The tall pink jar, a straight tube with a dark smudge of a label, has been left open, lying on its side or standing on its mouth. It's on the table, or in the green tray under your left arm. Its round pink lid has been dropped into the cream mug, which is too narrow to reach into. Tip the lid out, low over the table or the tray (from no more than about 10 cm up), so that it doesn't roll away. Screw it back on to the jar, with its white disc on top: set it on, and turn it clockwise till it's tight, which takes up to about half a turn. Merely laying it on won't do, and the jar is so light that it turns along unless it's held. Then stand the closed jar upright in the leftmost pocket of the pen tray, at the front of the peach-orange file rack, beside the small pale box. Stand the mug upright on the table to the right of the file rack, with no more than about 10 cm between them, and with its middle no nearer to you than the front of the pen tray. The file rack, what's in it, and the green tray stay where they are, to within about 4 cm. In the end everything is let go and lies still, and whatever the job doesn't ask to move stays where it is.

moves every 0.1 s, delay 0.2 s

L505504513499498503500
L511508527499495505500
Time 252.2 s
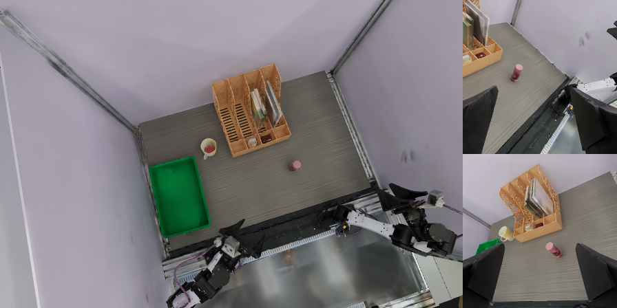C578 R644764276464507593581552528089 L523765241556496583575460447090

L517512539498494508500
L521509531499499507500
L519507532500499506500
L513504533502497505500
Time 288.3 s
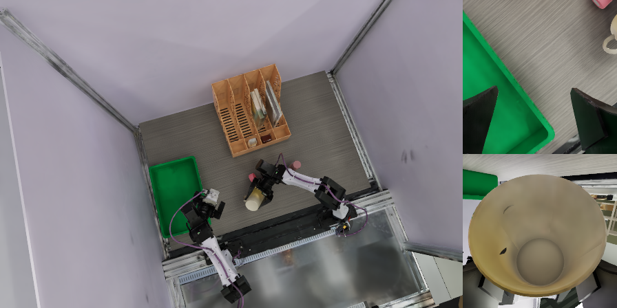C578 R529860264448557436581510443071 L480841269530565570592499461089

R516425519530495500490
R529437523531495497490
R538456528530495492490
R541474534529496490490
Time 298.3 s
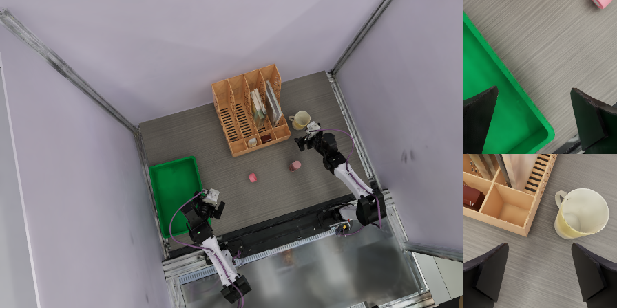C578 R588847348447550569576493564078 L480841269530565570592499461089

R470497464494483488494
R472500464493483487494
R475503466493485488500
R473505466493484487495
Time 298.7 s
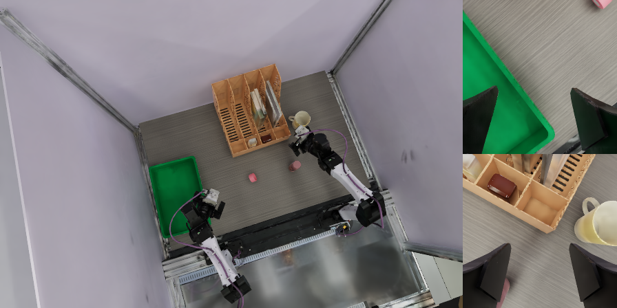C578 R577843340441557557563488577070 L480841269530565570592499461089

R472512466492484486495
R476515468492485486500
R474516467492485485494
R475516466493484485494
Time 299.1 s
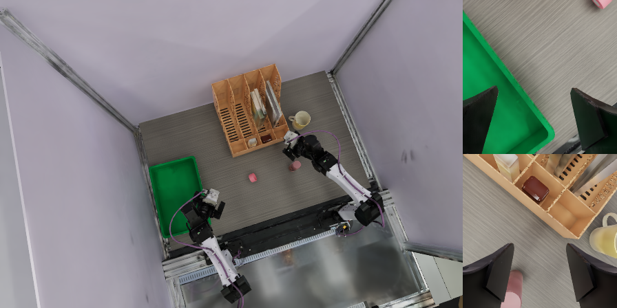C578 R566841332438564545548486586066 L480841269530565570592499461089

R477514470494486486500
R476516468494485485494
R476518467494485484495
R479517470494486486500
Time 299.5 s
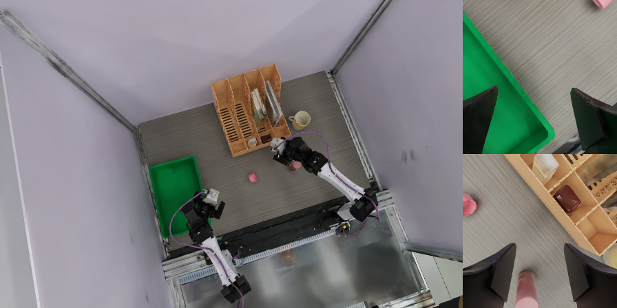C578 R556842324438572532533486593059 L480841269530565570592499461089

R478519468494485485495
R479521467494484484495
R480519469494485485500
R479522466494484485500
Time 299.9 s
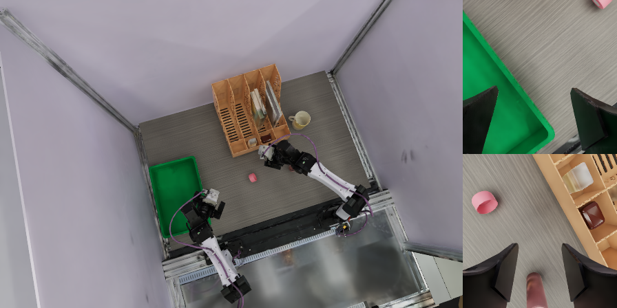C578 R546844317441578521517487598052 L480841269530565570592499461089

R481525465494484484500
R482523468494485485500
R481526466494484485500
R484527467494484485500
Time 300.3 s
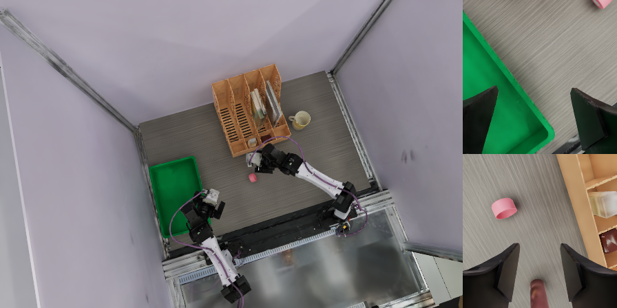C578 R535847310447584510501489599052 L480841269530565570592499461089

R486526468494485486500
R490525470494487487500
R495523473494489488500
R498520476494491489500
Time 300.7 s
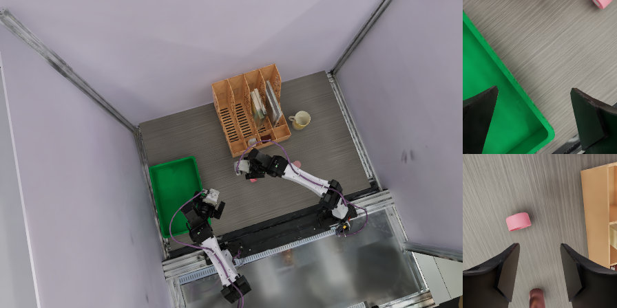C578 R527853304453589501486492599052 L480841269530565570592499461089

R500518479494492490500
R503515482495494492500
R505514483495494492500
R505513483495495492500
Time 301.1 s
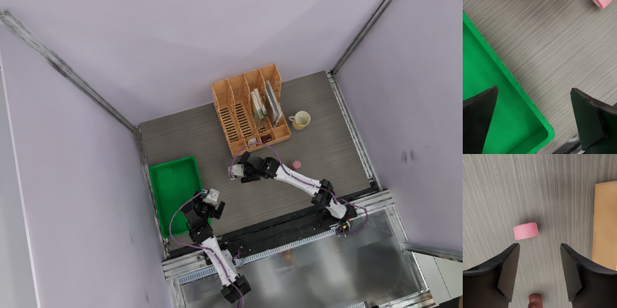C578 R523856301458591496480494598052 L480841269530565570592499461089

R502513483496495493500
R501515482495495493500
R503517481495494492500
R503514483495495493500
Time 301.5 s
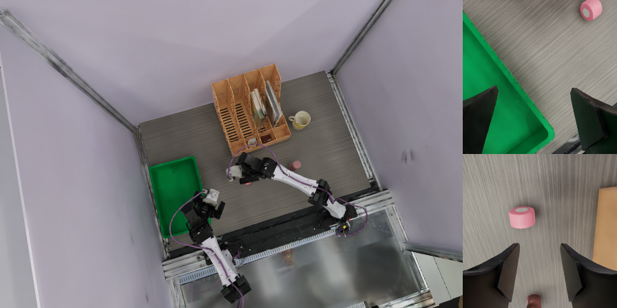C578 R522857300460591495477495597052 L480841269530565570592499461089

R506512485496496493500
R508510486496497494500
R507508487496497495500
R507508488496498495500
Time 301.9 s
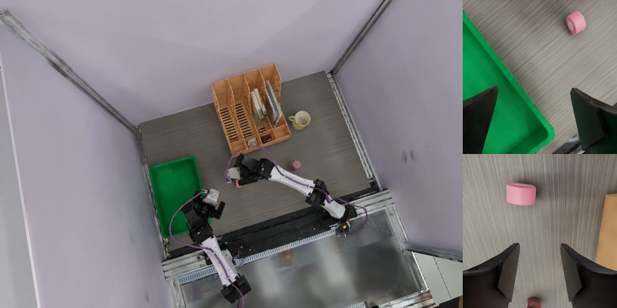C578 R521859299462592493475497597052 L480841269530565570592499461089

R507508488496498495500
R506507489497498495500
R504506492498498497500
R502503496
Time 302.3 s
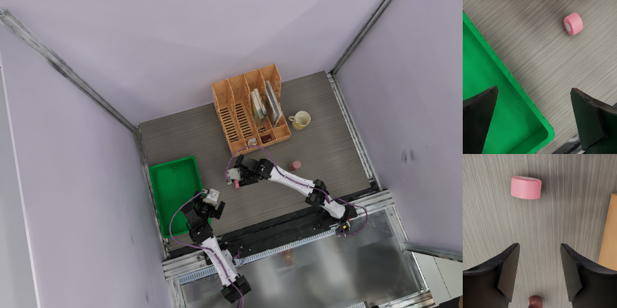C578 R522860297464593491473499596052 L480841269530565570592499461089

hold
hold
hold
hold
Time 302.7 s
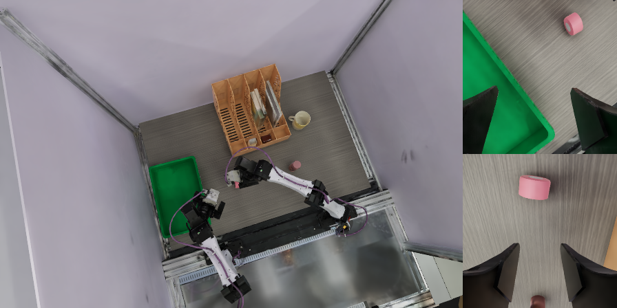C578 R522861295466593489472501596052 L480841269530565570592499461089

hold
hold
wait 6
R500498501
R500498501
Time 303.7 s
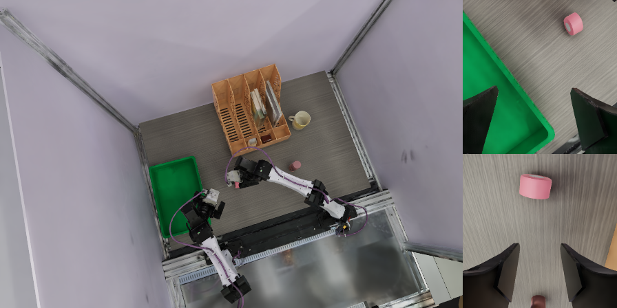C578 R523862295467594489472502596052 L480841269530565570592499461089

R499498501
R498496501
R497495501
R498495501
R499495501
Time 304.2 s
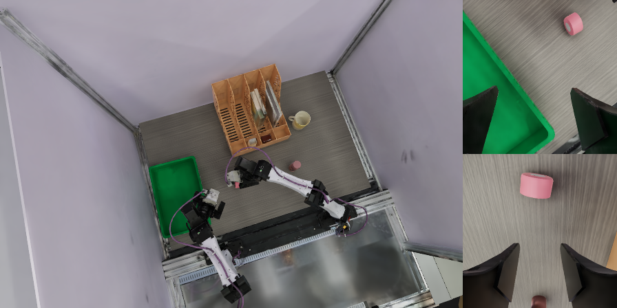C578 R523862295467594489472502596052 L480841269530565570592499461089

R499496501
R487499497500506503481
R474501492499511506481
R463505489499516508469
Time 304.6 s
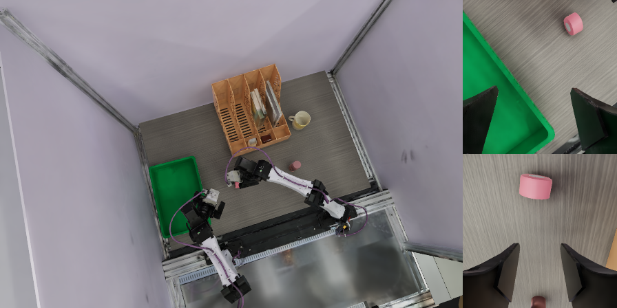C578 R522862295466593489472501596047 L480841269530565570592499461089

R454508485499519509482
R450513484499520509471
R450520486498522508482
R459527492498518504490
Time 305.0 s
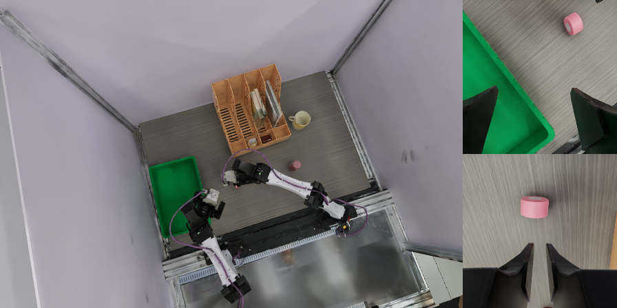C578 R512859292456589493484499599010 L480841269530565570592499461089

R467529497498513502500
R478531501499509500500
R487534501500506499500
R494536500500505499500
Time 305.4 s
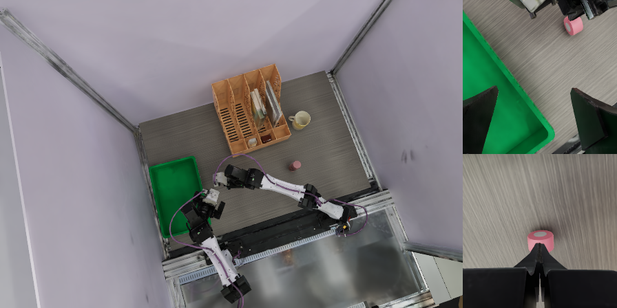C578 R502864290451587497496501600000 L480841269530565570592499461089

R498540500500504498500
R505533500500503498500
R505514502501503501500
R507499504502503503500
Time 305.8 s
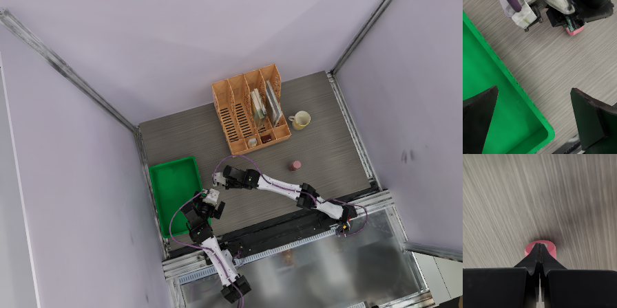C578 R504875289454589496497503600000 L480841269530565570592499461089

R509485507503503505500
R511480509503502505500
R514482510502502504500
R517490511502502503500
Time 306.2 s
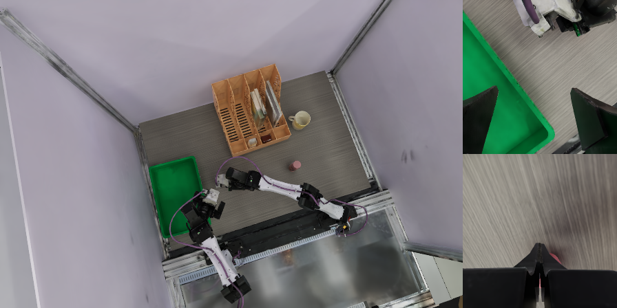C578 R508875288454589496497503600000 L480841269530565570592499461089

R522497510
R515501506
R505500504
R496490503501500502514
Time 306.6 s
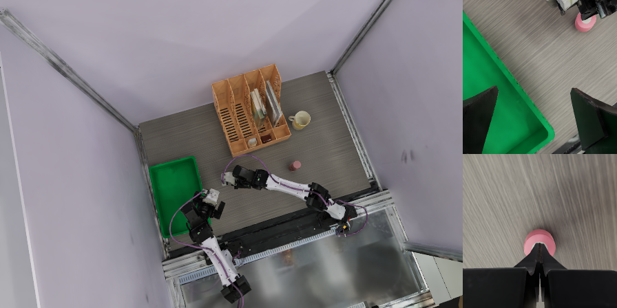C578 R516873290454589498500502600000 L480841269530565570592499461089

R498483502501500500508
R503485502501500496525
R506488503501500494516
R509496503501500491535
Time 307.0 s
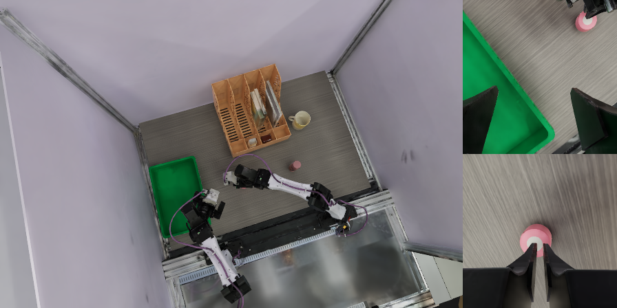C578 R516870291453588499500501600011 L480841269530565570592499461089

R514506503501500488522
R514511503501501488516
R514518504501501487522
R516524503500501485522
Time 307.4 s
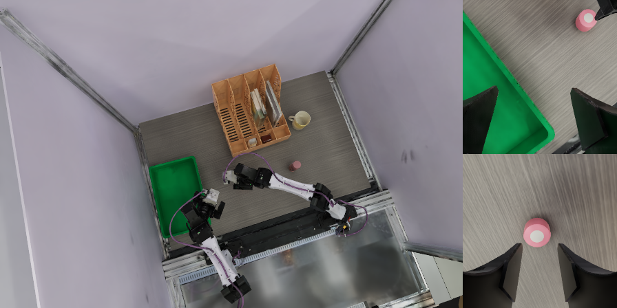C578 R516864291455589499499500600046 L480841269530565570592499461089

R514524503500501486516
R511521503500501489500
R509518503501501491500
R506516503501501493500
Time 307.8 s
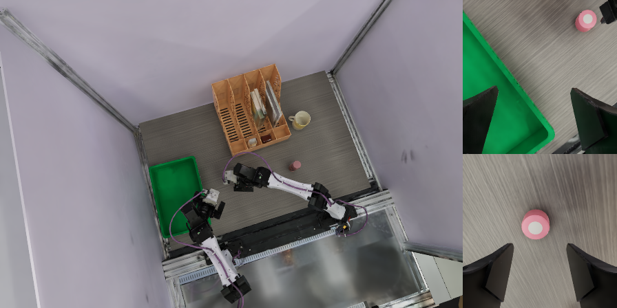C578 R519866291462592499499501600067 L480841269530565570592499461089

R504515503501500494500
R503515503501500495500
R503514502500500495500
R503510501500500496500
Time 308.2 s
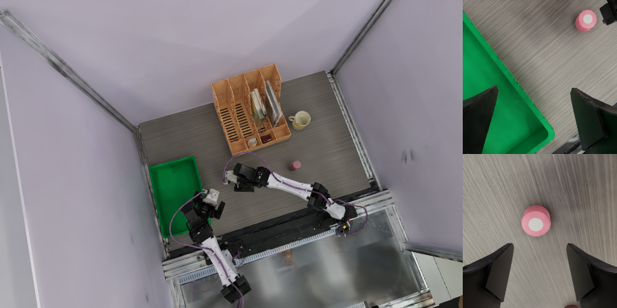C578 R520867292464593499499501600067 L480841269530565570592499461089

R502504501
hold
R499497500
R499497500
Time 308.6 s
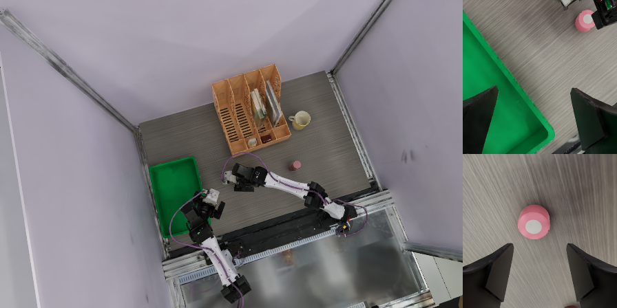C578 R521871292468595498499501600067 L480841269530565570592499461089

R499497500
R499497500
R499497500
R499497500
R499497500
R499497500
R499497500
R488499498500501503480
R476502496500501505480
R466505493500501506465
R463514488499500505479
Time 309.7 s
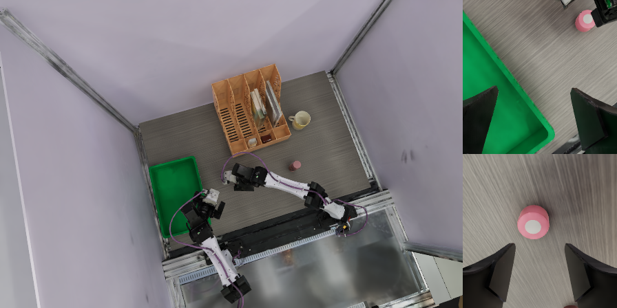C578 R519868293465594500499500600048 L480841269530565570592499461089

R472528486498500501485
R481535488
R491537492498502499500
R495536496498503500500
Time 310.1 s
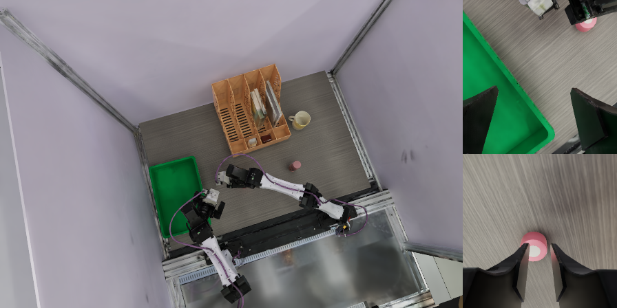C578 R509871291461592500497499600028 L480841269530565570592499461089

R503529497
R510522497
R517511498499502500500
R521497501500502500500
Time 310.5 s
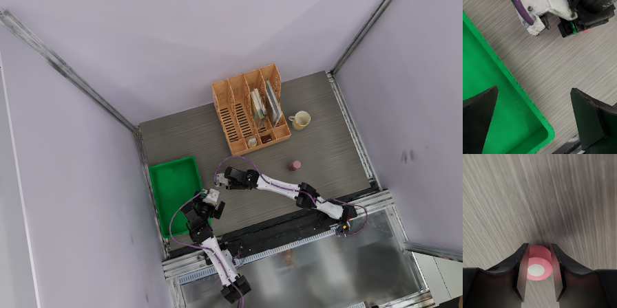C578 R511882290464593498498501600028 L480841269530565570592499461089

R526496502501501498500
R528496504501502497500
R530496505501501496500
R530497505501501495500
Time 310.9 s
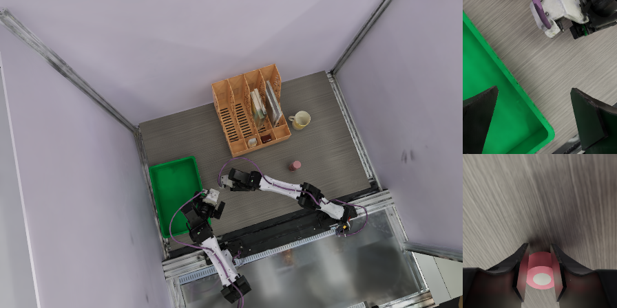C578 R518882288467594498499502600028 L480841269530565570592499461089

R523498503501500497500
R516498502501500498540
R510499500501500499540
R506499501501500500529
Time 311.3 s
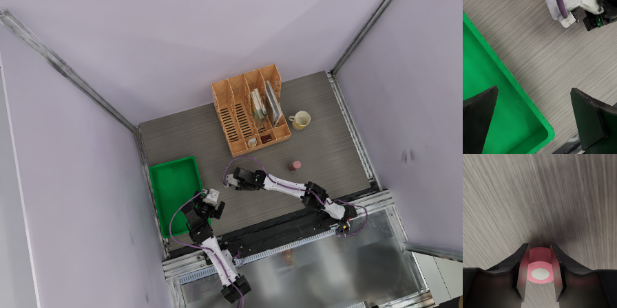C578 R524881289470596498499502600038 L480841269530565570592499461089

R505499500
R505498500
R504498500
R503498500
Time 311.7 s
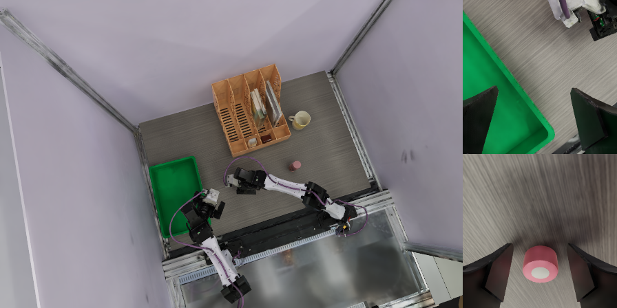C578 R525882289471596498499501600068 L480841269530565570592499461089

R506499501501500495500
R511502502501499489500
R516504502501498484500
R517508501500498482500
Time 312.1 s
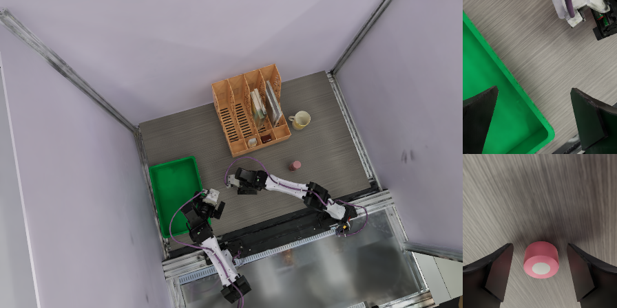C578 R526879290473596500499500600068 L480841269530565570592499461089

R523518498499498479500
R524523496498499481500
R523520495498499482500
R520516495498499484500
